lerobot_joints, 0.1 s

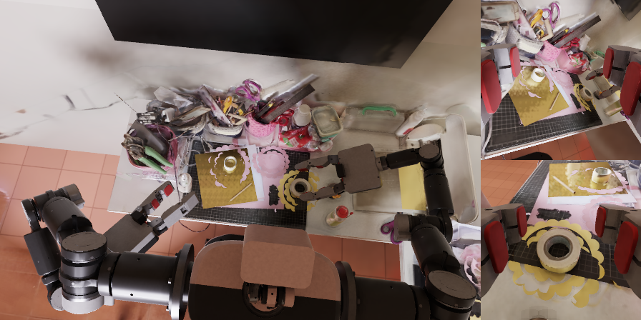R joints -51 79 -100 36 -109 95 -112, 370 -136 82, -18 84 -51, 98 19 -2, 93. L joints -123 -47 77 115 -86 109 -154, 258 252 230, 79 -56 -24, -36 -75 55, 106. Camera 6 58 1296, 33 2 -94, 11 -99 1
{"right_j1.pos": -51.4, "right_j2.pos": 79.3, "right_j3.pos": -99.5, "right_j4.pos": 35.8, "right_j5.pos": -108.7, "right_j6.pos": 94.6, "right_j7.pos": -111.9, "right_grip.pos": 87, "left_j1.pos": -123.4, "left_j2.pos": -47.3, "left_j3.pos": 76.9, "left_j4.pos": 115.2, "left_j5.pos": -86.4, "left_j6.pos": 109.4, "left_j7.pos": -154.1, "left_grip.pos": 100}

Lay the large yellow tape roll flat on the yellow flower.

{"right_j1.pos": -51.4, "right_j2.pos": 80.0, "right_j3.pos": -96.0, "right_j4.pos": 39.8, "right_j5.pos": -111.9, "right_j6.pos": 97.0, "right_j7.pos": -108.0, "right_grip.pos": 88, "left_j1.pos": -123.7, "left_j2.pos": -47.2, "left_j3.pos": 77.0, "left_j4.pos": 115.1, "left_j5.pos": -86.4, "left_j6.pos": 109.5, "left_j7.pos": -154.2, "left_grip.pos": 100}
